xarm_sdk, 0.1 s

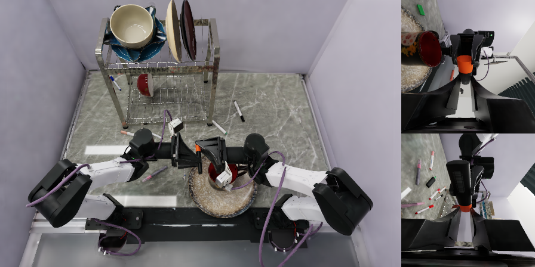R 192 -2 225, -2 100 -2, 2 2 100, 25. L 147 2 224, 1 -100 -1, 1 -1 100, 26. Camera -184 8 956, 51 -2 -86, -1 -100 2
right.set_servo_cartesian([192.5, -2.0, 224.9, 91.1, -1.1, -178.7])
right.set_gripper_position(239)
left.set_servo_cartesian([146.6, 2.4, 224.3, 90.3, 0.5, 0.8])
left.set_gripper_position(249)

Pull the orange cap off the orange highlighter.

right.set_servo_cartesian([222.5, -11.7, 227.2, 91.0, -1.1, -186.2])
right.set_gripper_position(0)
left.set_servo_cartesian([114.3, 7.4, 222.8, 90.2, 0.9, -7.2])
left.set_gripper_position(0)
